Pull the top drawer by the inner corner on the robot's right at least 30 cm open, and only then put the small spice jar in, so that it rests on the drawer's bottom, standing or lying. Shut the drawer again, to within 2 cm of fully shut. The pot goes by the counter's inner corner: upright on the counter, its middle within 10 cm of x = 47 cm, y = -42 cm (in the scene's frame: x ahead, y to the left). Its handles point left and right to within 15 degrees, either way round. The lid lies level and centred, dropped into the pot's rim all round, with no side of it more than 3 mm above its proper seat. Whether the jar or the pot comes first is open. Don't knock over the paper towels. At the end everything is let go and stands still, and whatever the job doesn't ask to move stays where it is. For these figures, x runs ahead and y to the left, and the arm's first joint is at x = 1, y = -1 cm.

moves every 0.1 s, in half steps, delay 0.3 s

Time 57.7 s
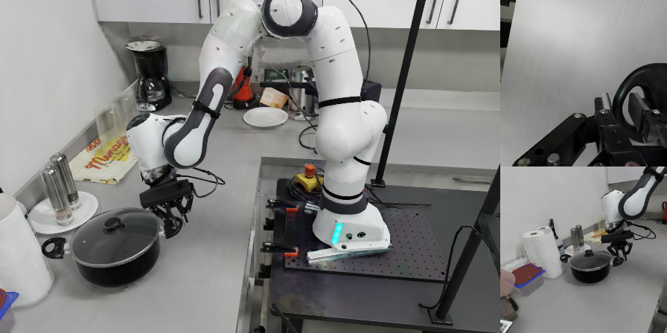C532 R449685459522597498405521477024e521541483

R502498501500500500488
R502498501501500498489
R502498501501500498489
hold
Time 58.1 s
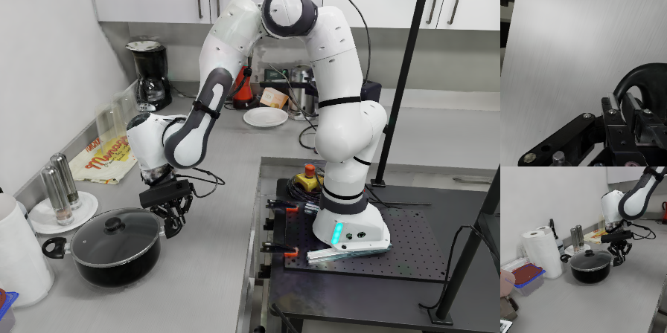C532 R449685459522598498405521477012e521541483

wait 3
R502490501
R502482501
R507480514501496498490
R511476527501490498490
R522474558500480500490
R530474585500470500490
R541476619500458500490
R550480641502450501490
R555482659502446501490
R555484666502444501490
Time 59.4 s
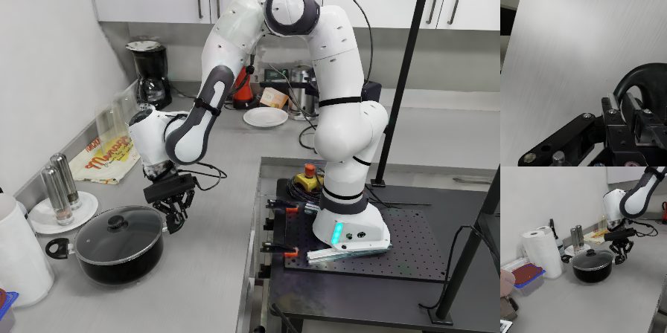C532 R452683470522597500409521464012e524539485

R551486669502446501490
R546486670501446503490
R540486668501448503490
R535486667501450503490
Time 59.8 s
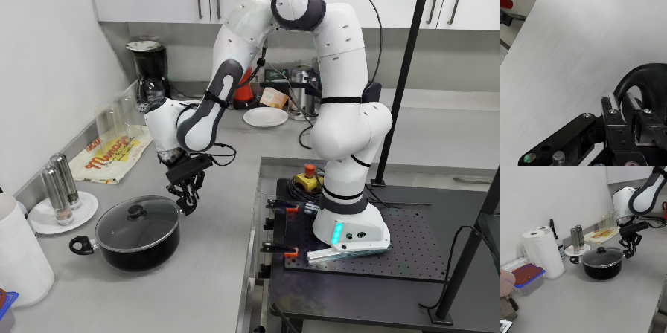C532 R459683494522597506421522442012e530538489

R530486669502452504490
R521486670502454504490
R512484674502456504490
R505486676501458503490
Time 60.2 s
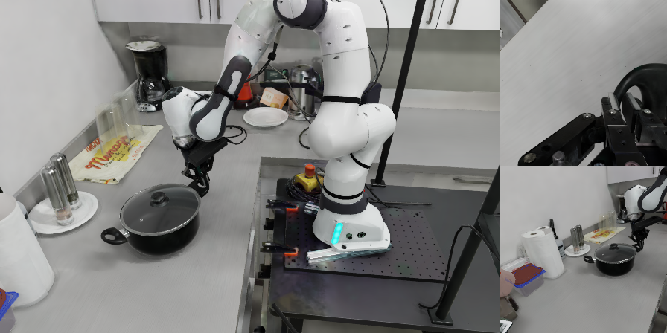C532 R465683519520597511436521426012e535537493

R497490678499460504490
R491496679498460503490
R486500680498462503490
R482502683498464503490
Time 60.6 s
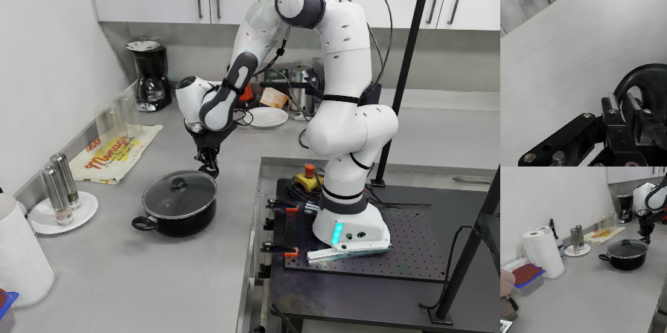C532 R468681540519597515449523417012e538539498

R478502685499466504490
R476502688499468504490
R475500690499468502490
R472500690499470502490
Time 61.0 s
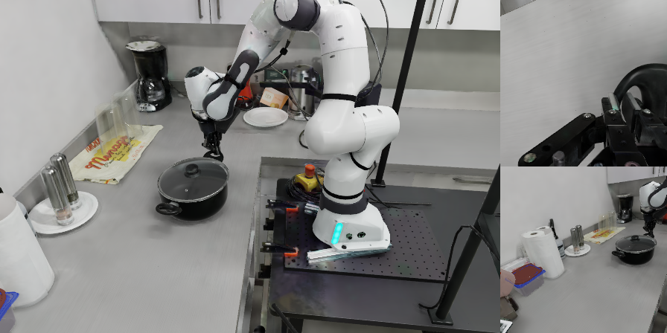C532 R469681564515597517463521409012e539544508

R469500688499472502490
R466504684501474503490
R467510665501476503490
R468514646501480503490
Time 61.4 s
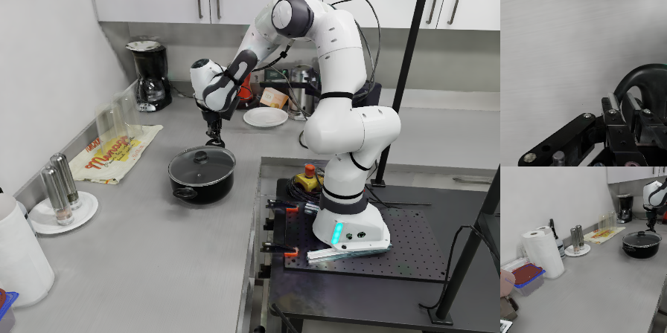C532 R467682589513597518476521405012e539553517

R471514615501484503490
R474512593501486503490
R478504565501490503490
R482498546502492501490
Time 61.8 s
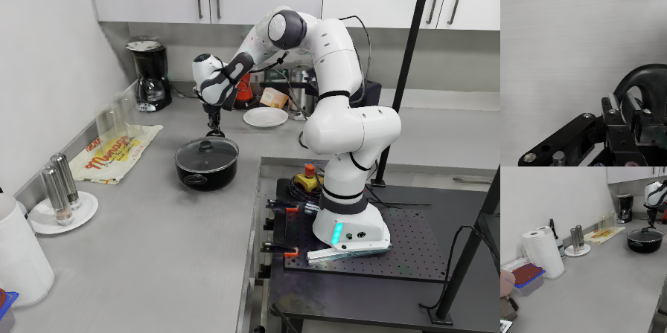C532 R465684607511598519484521403012e538564525

R485498531
R487498523
R488498521
R488498521
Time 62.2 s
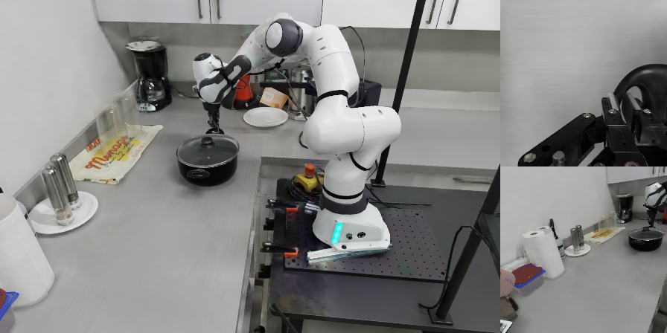C532 R464685613511598519487521403012e536569528

R491498518
R494498516
R496498509
R499498504
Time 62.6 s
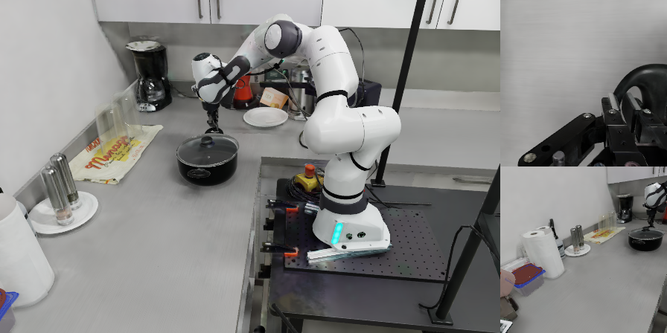C532 R463685614510598520488521403012e536570529

hold
hold
hold
hold
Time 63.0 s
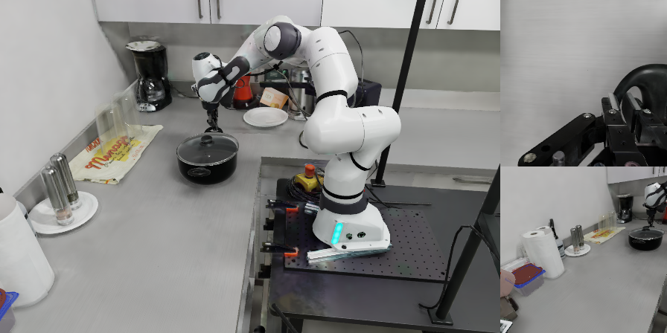C532 R462685616510598520489521403012e536572529

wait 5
R501498498499500502514
R501498498499500502511
R500498500499500502511
R501500498
R501490491
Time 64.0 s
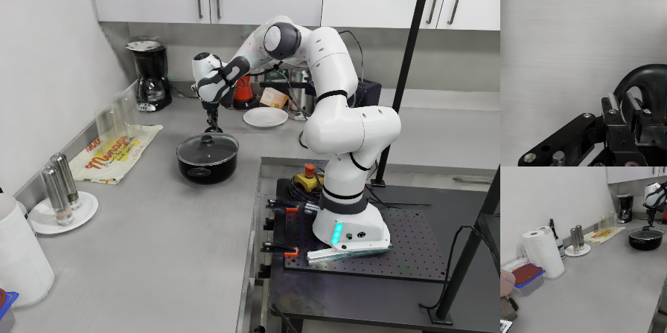C532 R462684616509597520489521403020e536572529

R500476486
R498446477
R498422467
R502396436487500498500
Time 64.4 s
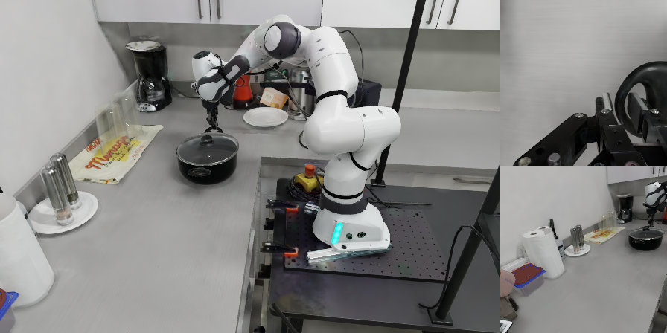C532 R462682617509597521488522403023e536570528

R507382406479498496500
R510384372473498497500
R512392352473496497500
R514420331476496496500
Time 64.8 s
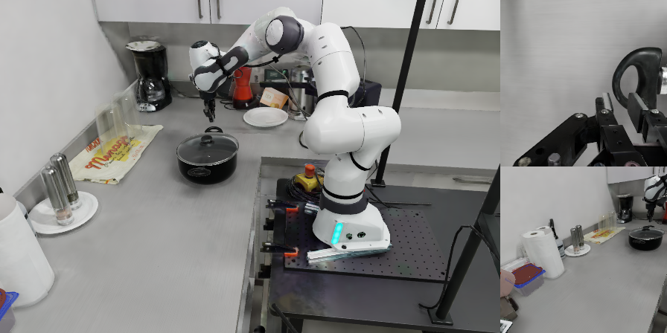C532 R459669613508598518488519403023e537564525

R515444318478498497500
R519466327482498495500
R522478340486500496500
R525488375491502496500
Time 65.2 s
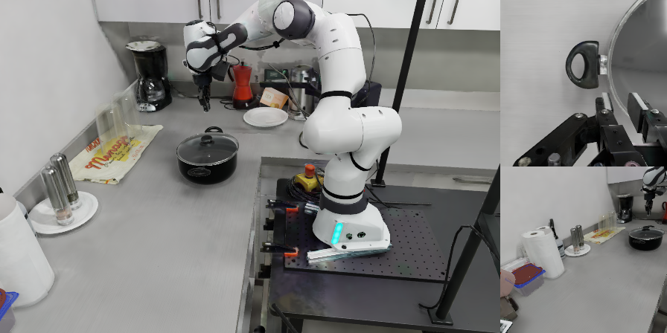C532 R455652590507600505490506401023e541551515

R525494404492504497500
R524500442495504497500
R522504467
R518508481
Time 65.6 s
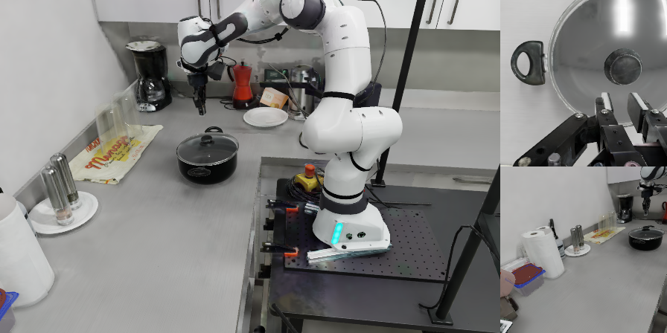C532 R455648574508600500491501400023e543544509

R514508486
R512508486
R509506487
R508504488
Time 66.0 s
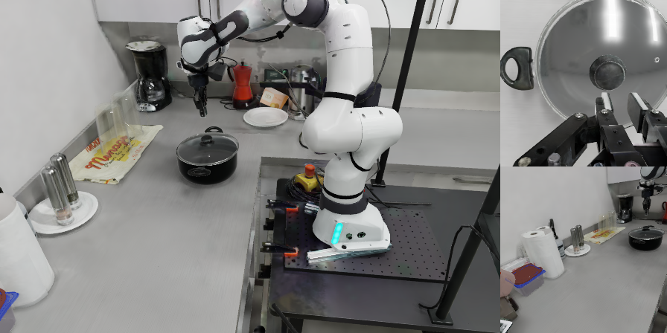C532 R457648571509600500491501400023e543541506

R504502493
hold
hold
hold
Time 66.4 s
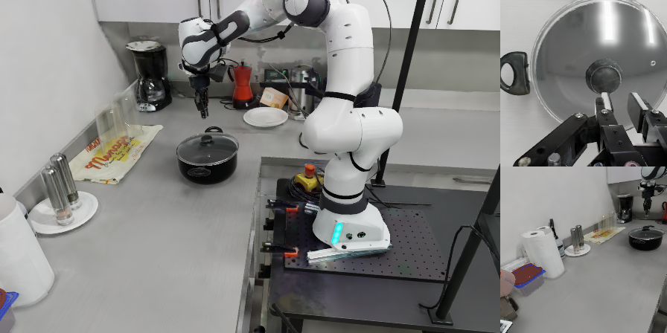C532 R458649569510600499490500401023e544541506

hold
hold
hold
R499518502502500501540
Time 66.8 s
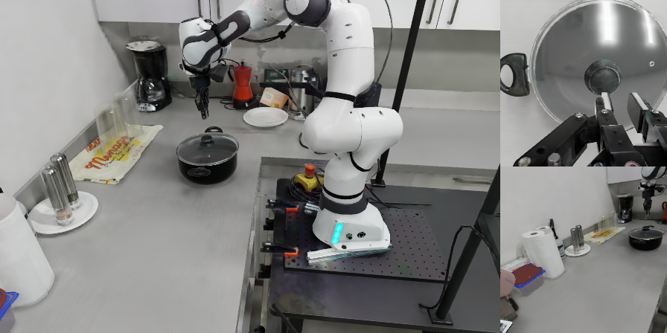C532 R458649569509600499489500401023e544541505

R499536502503500502540
R499570504503500502539
R500598507505500503530
R501614513506498502521
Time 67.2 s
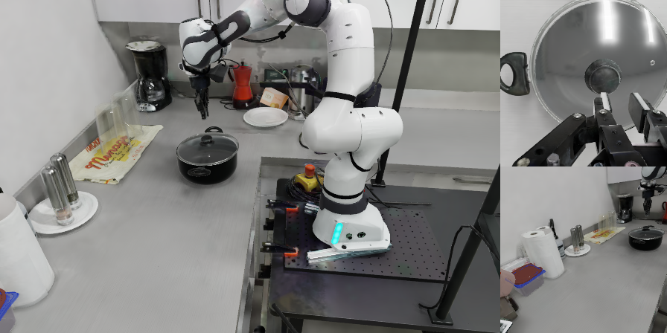C532 R458651569508600499489500401038e544541506

R498620513506498502512
R497604512
R493584510
R492554512
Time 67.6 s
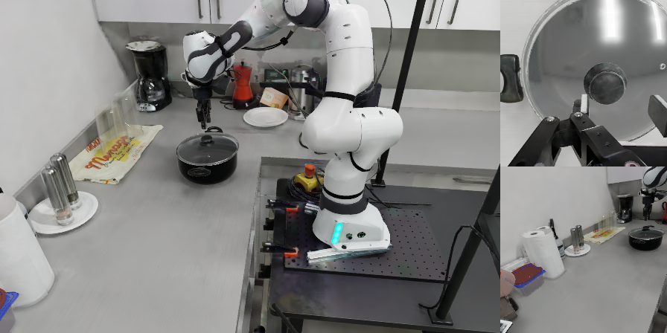C532 R459665569506600501488502401064e544544509

R492532512
R492516512
R492512512503498495500
R492510512503498495500
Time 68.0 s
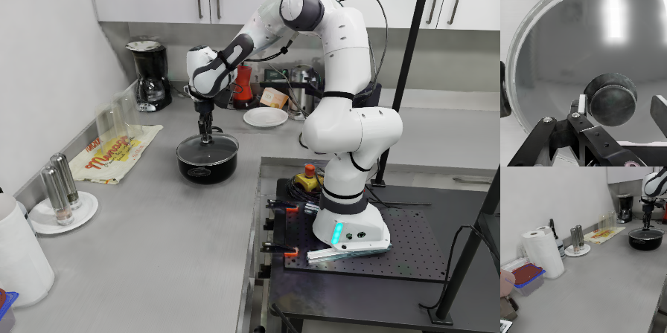C532 R459672569505600501488501401064e543547513

R494510513503498495500
R494510513
R493508510
R496506507
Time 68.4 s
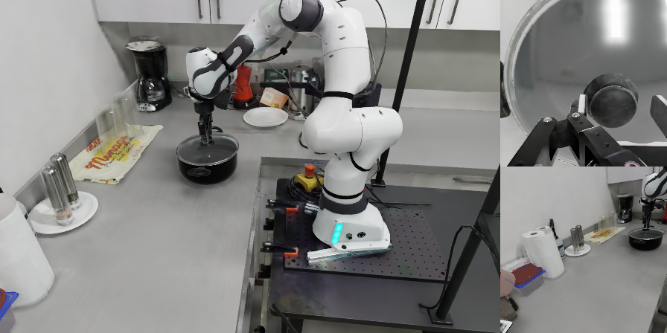C532 R459673569506600502489503401064e542547513

R499504504
hold
hold
R501496498
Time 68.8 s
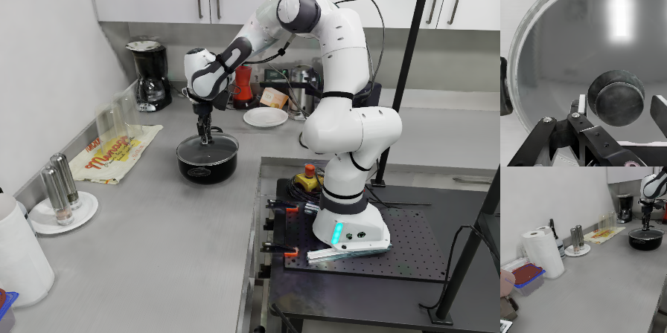C532 R458674570506600503489503401064e541548514

R502496497
R501498496
R502498497
R502498497
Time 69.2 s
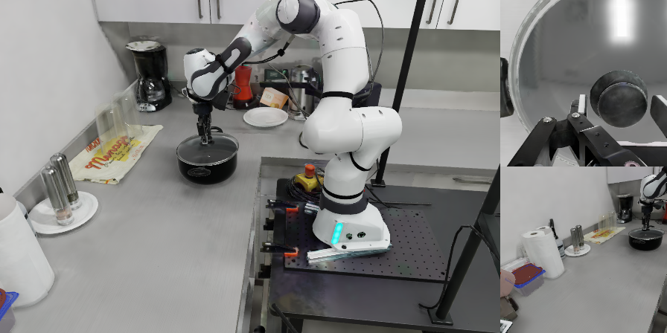C532 R458674571507600502489503401064e541549514

R502498497
R502498497
R502498497500500500460
R502498497500500500460
R502498497500500500460
R502498497500500500460
R503498499502500501460
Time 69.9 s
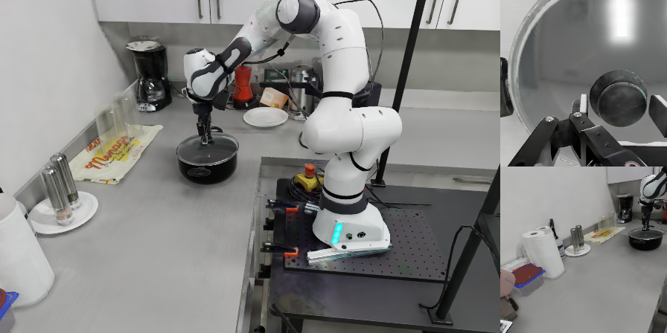C532 R458674571507600502489503401049e541549514

R503498499502500501460
R503498499502500501460
hold
hold
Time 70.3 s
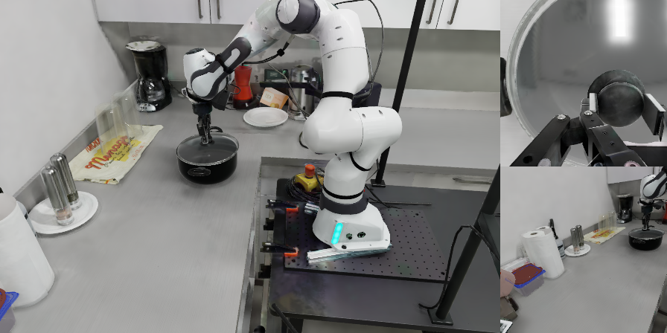C532 R458674571507600502489503401047e541549514

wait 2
R503492499
R503484499
R500478500498500503490
R496472499496500507490
R493472500495500511490
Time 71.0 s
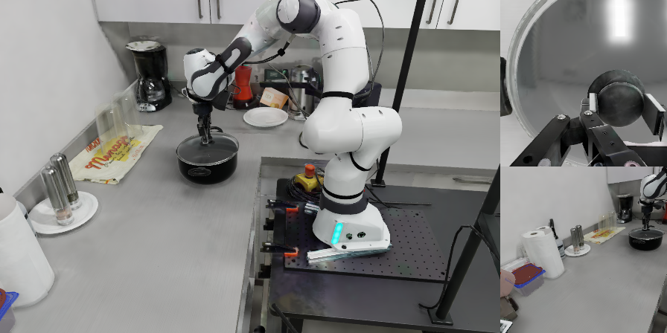C532 R458674570507600503489503401047e542548514

R487476501494500513490
R487478501495498511490
R487482501496498507490
R486482503496498507490
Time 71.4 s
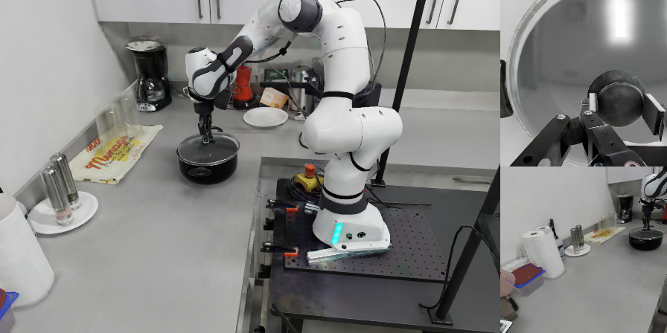C532 R459672570504600501488502401047e543547513

R484482502497496505490
R484482502498496506490
R487482506
R491486506
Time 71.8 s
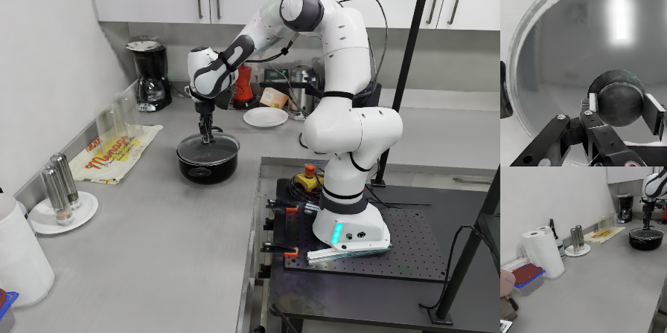C532 R459672569503600500488501401047e544547513

R494492506
R497498505
R498502503
R496502502
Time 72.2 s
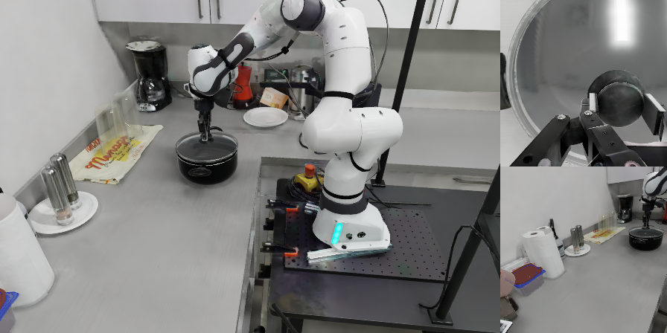C532 R457670570501600500489500401047e544546513

R496502502
R497504501
R497504501
R497504501
R497504501
R497504501
R497504501
R498510499
R501516498
R500518500
R500518500
R499516504
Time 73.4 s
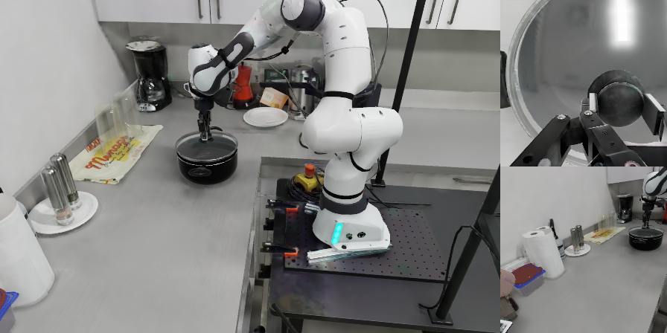C532 R457671570501600500489500401047e544547513

R500516507
R502514508
R502516508
R503512509
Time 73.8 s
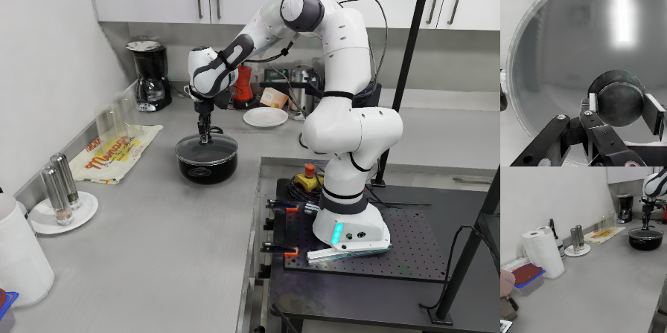C532 R457673569501600498489498401047e544548514

R503510509
R503510509
R503510509
R502510508
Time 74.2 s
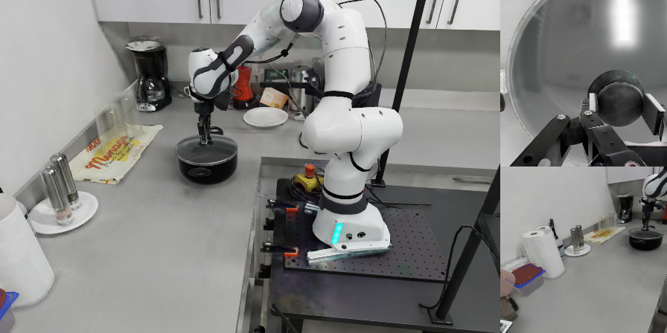C532 R457673569500600498489498401047e544548515

R503510507
R501506503
hold
hold
hold
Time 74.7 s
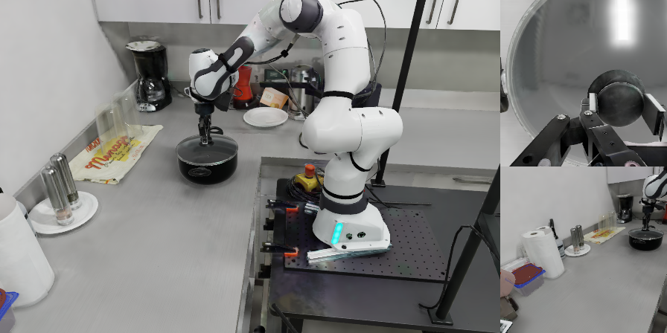C532 R457674570501600500490500401047e543549515

R501502498501502498516
R501500498501502498516
R503500499500500500516
R504498498498500499510
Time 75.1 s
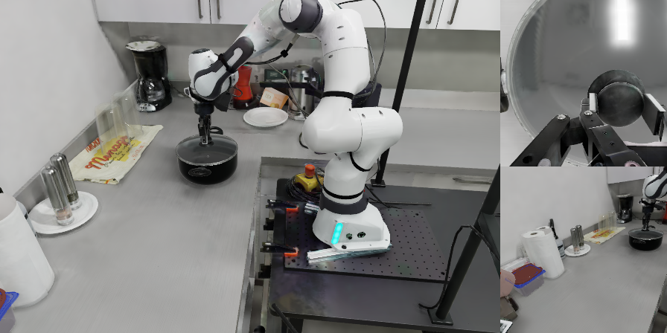C532 R457674570501600500489500401050e543549515

R507482497
R508468496498500496500
R512434493497500493500
R515402488495498489500
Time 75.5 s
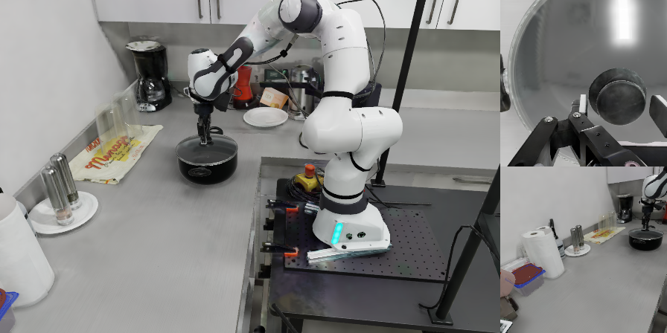C532 R457674571501600501489501401063e543548514

R517380482493498488500
R519370479492498487500
R522392478492496490500
R522416478491494492500
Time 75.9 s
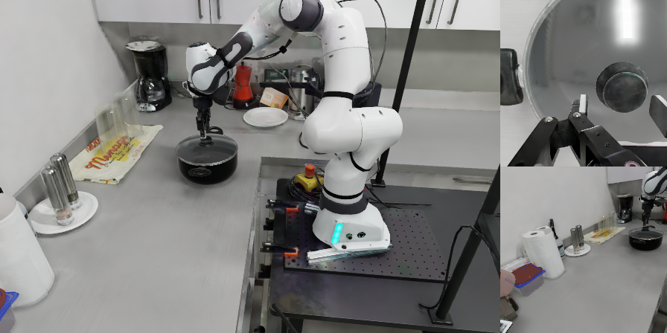C532 R456662573504600503487503401063e543545511

R520454477489494495500
R517480478489494498500
R514494478489494498500
R514498478488494499500
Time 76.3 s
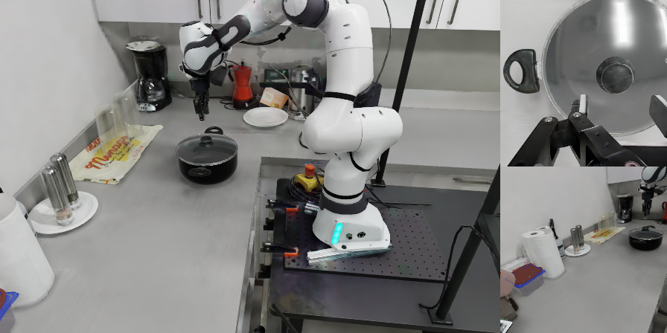C532 R457649572508600504487505401063e544541506

R513498480488494499500
R513498480488494499500
R511498483491496499500
R508498488
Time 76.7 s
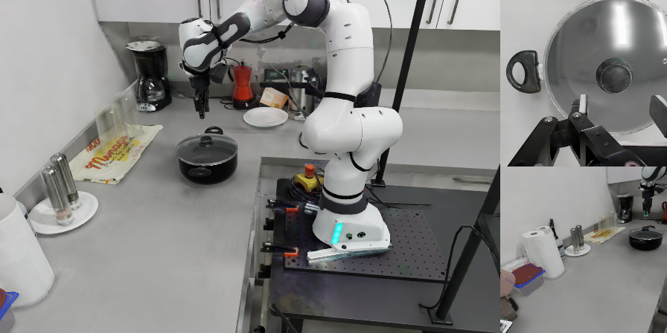C532 R458649572508600503488504401063e544541505

R503500492
R501500496
hold
hold
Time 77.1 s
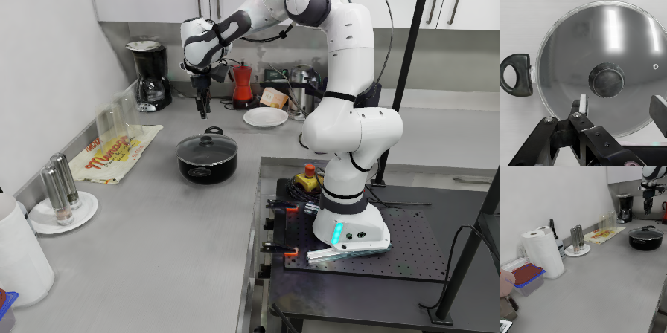C532 R459649570509600499489500401063e545541506

hold
hold
hold
hold
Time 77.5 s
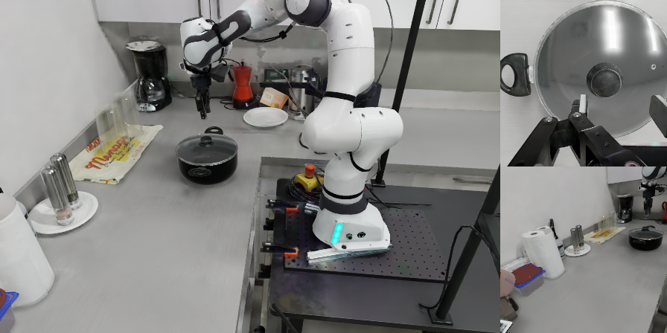C532 R459649570509600499490500401063e545541505

hold
hold
hold
hold
